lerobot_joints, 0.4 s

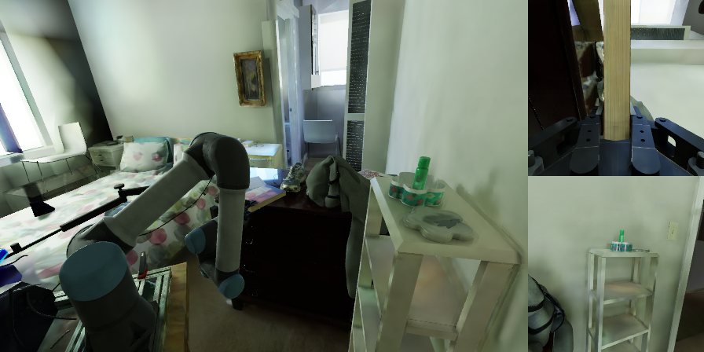R joints -158 -25 129 -283 -79 -90, 426 368 79, 84 54 0, 0 0 100, 22. Camera 272 -501 562, 22 90 -37, 96 -27 -9
{"j1.pos": -157.9, "j2.pos": -25.3, "j3.pos": 129.2, "j4.pos": -283.5, "j5.pos": -79.1, "j6.pos": -90.0, "grip.pos": 26}

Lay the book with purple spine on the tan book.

{"j1.pos": -146.0, "j2.pos": -26.0, "j3.pos": 120.4, "j4.pos": -274.2, "j5.pos": -78.4, "j6.pos": -90.0, "grip.pos": 0}
